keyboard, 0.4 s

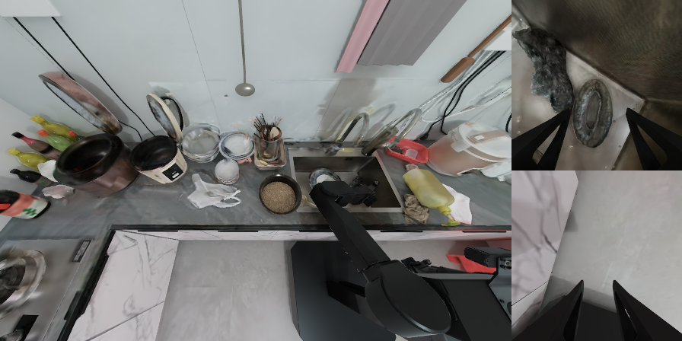R 1099 1275 -74, 31 94 12, 34 0 -94, 43. L 673 887 313, 49 86 15, 52 -15 -84, 85. Base. Camera 756, -1 87 50, 100 1 0

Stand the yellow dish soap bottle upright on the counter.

L> a8 r60 w1 i5 e4 l1
